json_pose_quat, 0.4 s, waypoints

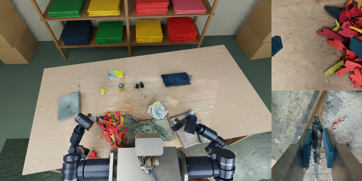R 363 -279 68, 19 15 -97, 58 -81 -2, 15. L 399 430 125, 29 1 -96, 0 -100 -1, 92. Camera -98 41 1363, 54 1 -84, -2 -100 -2
{"right": {"position": [0.363, -0.279, 0.068], "rotation": [0.045, -0.945, -0.303, -0.113], "gripper": 0.015}, "left": {"position": [0.399, 0.430, 0.125], "rotation": [0.004, -0.989, 0.001, -0.148], "gripper": 0.092}}

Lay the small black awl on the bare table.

{"right": {"position": [0.488, -0.347, 0.087], "rotation": [-0.003, -0.988, -0.103, -0.113], "gripper": 0.000}}
